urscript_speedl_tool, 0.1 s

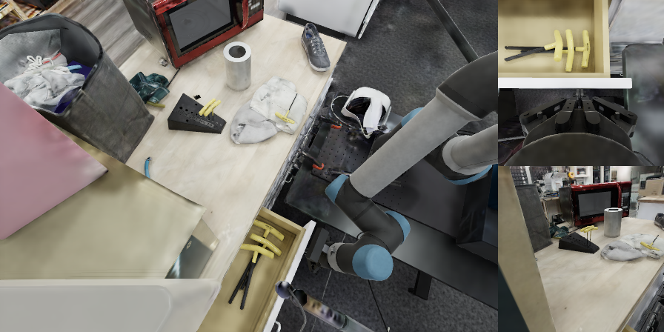R 200 865 67, -30 94 16, 47 0 88, 1. Camera 798, 0 92 40, 100 0 0

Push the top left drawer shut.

speedl(in_tool([0.180, 0.002, 0.090, -0.02, 0.51, -0.03]), a=5)
rq_move(255)
